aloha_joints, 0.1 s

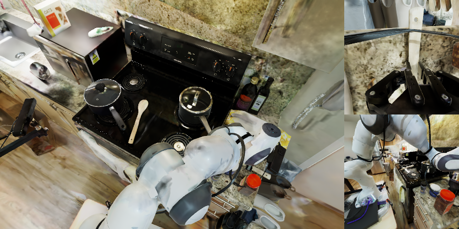R joints -28 35 -11 -99 4 134 -115, 529 -430 17, -1 -8 -100, -97 24 -1, 21. Camera 73 -178 990, 53 19 -82, 32 -95 -1
[-0.497, 0.604, -0.190, -1.720, 0.068, 2.347, -2.000, 0.23]

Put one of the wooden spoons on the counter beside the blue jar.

[-0.496, 0.611, -0.189, -1.717, 0.067, 2.350, -1.997, 0.42]
